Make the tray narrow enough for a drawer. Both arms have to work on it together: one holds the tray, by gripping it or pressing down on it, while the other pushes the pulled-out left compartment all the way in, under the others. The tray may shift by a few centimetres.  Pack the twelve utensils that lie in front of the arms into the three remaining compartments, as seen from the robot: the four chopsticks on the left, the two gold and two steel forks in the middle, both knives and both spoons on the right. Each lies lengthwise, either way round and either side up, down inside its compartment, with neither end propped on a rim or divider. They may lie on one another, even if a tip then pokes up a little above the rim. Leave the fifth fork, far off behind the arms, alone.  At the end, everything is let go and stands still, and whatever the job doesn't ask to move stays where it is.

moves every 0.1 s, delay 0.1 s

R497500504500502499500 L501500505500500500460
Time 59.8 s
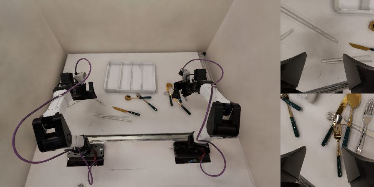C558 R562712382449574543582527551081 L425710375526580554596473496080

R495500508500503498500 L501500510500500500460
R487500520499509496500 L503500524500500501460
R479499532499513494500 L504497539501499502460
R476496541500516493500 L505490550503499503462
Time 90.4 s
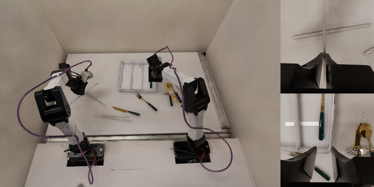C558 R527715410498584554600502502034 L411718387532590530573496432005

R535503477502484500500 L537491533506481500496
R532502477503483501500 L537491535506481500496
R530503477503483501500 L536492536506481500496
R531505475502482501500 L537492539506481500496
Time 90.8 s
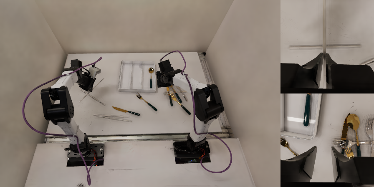C558 R540715401491584554599501514034 L423717393527590534582497442005

R531506474502482500500 L537491542506481500496
R531507474501482500500 L537490542507481500496
R531507473501481500500 L538489542507481499496
R531507472501480500500 L538489541507481499496
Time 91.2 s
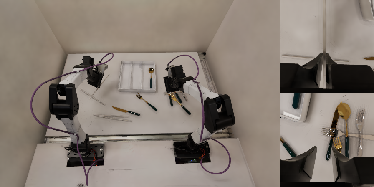C558 R551714392484582555596501527034 L435718400522590537589498454005

R530508471501480500500 L538489541507481499496
R529508469500480501500 L539489541508481499496
R528508468499479501500 L540489539508481499496
R527510466498480501500 L540490538507481499496
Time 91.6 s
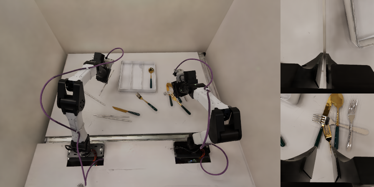C558 R564713384475579556591499541034 L448718410516590541595498468005

R526514463496482501500 L540489537507481499496
R523517461495484502500 L540490535506481500496
R521518462494486502500 L538491531504482500496
R512522469494488503500 L539493530504483500496
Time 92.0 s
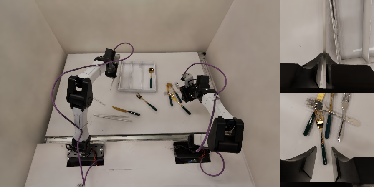C558 R575713377471578556586496551034 L460717420510588546598498482005

R504526476494490503500 L538494528503485500496
R497528482494492504500 L535496525503487500496
R495534487494494504500 L526506519502490501496
R496536493496496504500 L517515511502493501496
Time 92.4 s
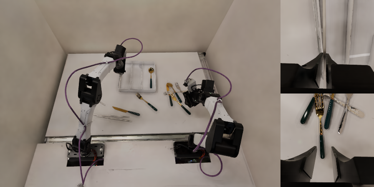C558 R579717371468579553583496556034 L471717429506587548600498491005

R496537496497497504500 L509519507501494502496
R496532498497498504500 L506514508503496501496
R497526500498498504500 L506512509504497501496
R497522501499499504500 L507508509505498500496
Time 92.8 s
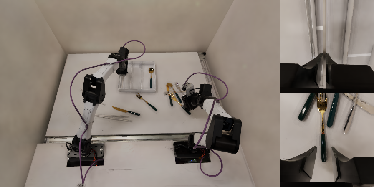C558 R578725369467580550582497558034 L474724430503589546600498496005

R497522498498499504500 L507508509506498500496
R496521496497499504500 L506510508505498501496
R496520496496499505500 L506509508505498501496
R496520496496499505500 L507507509505498500496
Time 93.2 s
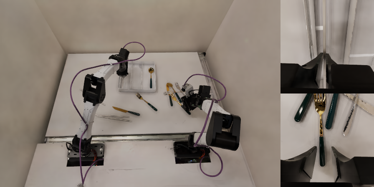C558 R579729371467579552582496558034 L474727430503589546600499497005

R496518495496499505500 L507506508505499500496
R496517494496499504500 L506507507505499500496
R496516494496499504500 L506507507504499501496
R496515493496499504500 L506504507505499501496
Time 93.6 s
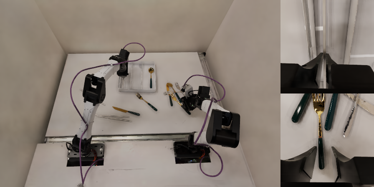C558 R579731371467579552582496558034 L474729430503589546600499497005

R495515492495499505500 L507500508505499500496
R495514491495499505500 L507499508505499500496
R495513492495499505500 L507499508505499500496
R495512492495499505500 L506499508505499500496
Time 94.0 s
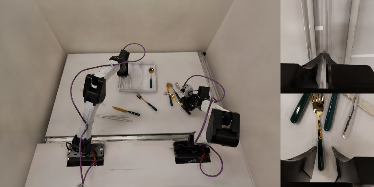C558 R579732372467578553582495558034 L474730430503589546600499497005

R495513491494499505500 L506499507504499500496
R496511492495499504500 L504500505503499500496
R497507494497499503500 L501501502
R498502497
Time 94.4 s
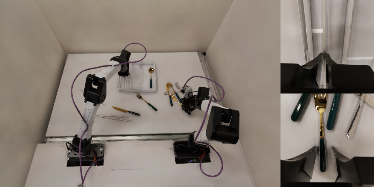C558 R578735370465579550582500558034 L476729432503587549600499497005

hold
hold
hold
hold
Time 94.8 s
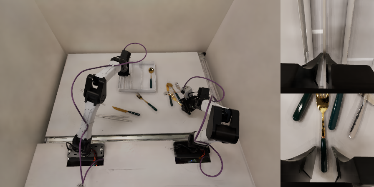C558 R578735370463579549581501559034 L476730432502587550600499498005

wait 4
R500500499499500499466 L499498500500500500514
R500500499499500499466 L499498500500500500508
R501500500500500499478 L499491500500500500506
R501500500500500499489 L499484500
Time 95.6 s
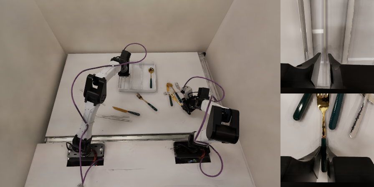C558 R577735369463579549581502559012 L476730432502587550600499498014

R501499500500500499489 L499470500
R501498500500500499489 L500454501
R501498500 L501455503
R501485500 L499464501
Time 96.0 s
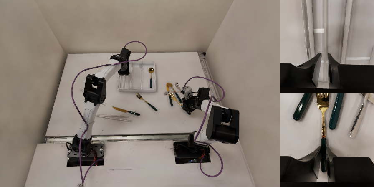C558 R577735369463579549581502559012 L476726432502587549600499498013

R501473500 L497479495
R501458501 L491487491498497502500
R502448505 L488489491499495501500
R502452504 L486492491500493501500
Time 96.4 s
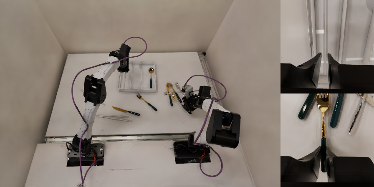C558 R578729369463580548581502559012 L476718432502587550600499498013

R495461504499502500490 L476488486502488500518
R489468504498503501490 L469479486506483500518
R478478512498506501490 L462473485509479499513
R470483520500509501490 L459469490512476499500
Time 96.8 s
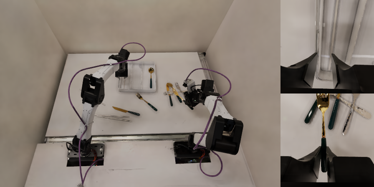C558 R577718370464579549581501559012 L471724424495590543600503505029

R466489527501512501490 L457473492512475499500
R467490534502515502490 L457478491511475500500
R468490541504517502490 L457483489510475500500
R468487544506518502490 L457484486510475500500
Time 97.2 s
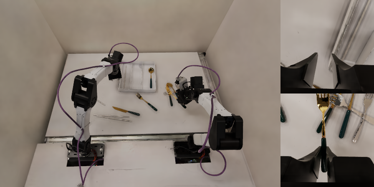C558 R565717373465582545583505555012 L458720417483587545596504529030

R466486545507518502490 L457483486510475500500
R465485546508518502490 L456482486510474501500
R465485547508518503490 L456482486510474501500
R464485546508518503490 L455485484509474502500
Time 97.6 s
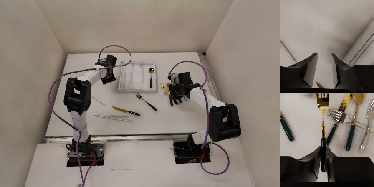C558 R553718381471583547588505546012 L446719410472585544587503549030

R463485545508518503490 L455487482508475502500
R462485545508517503490 L454487481508475502500
R461485544508517503490 L454487480508476502500
R461485544508517504490 L453487479507476502500
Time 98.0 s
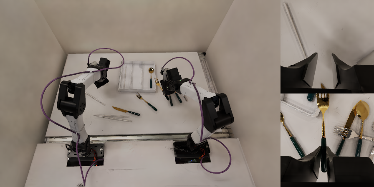C558 R543718388475583549592505538012 L436719403462584540575503566030

R462485543508517504490 L455487480507478503500
R461486541507517504490 L460490483506483503500
R461486540506517503490 L465494483504489503500
R462488537505516503490 L470495486504493502500
